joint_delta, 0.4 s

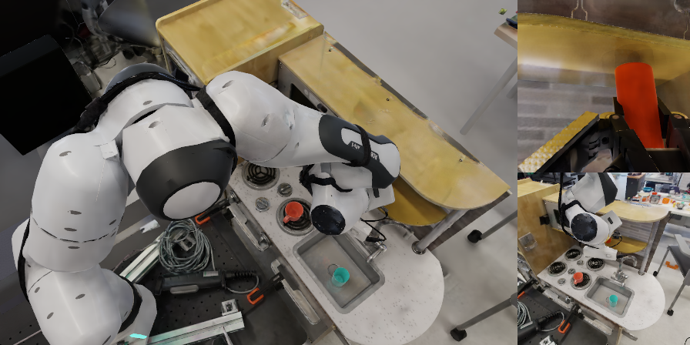R joints 3 30 -10 -114 126 152 -141, 705 -52 294, 76 26 -59, -33 94 -1, 32. Camera 181 -303 1152, 27 42 -86, 84 -54 0

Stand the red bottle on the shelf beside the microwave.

R518519481519501498526527
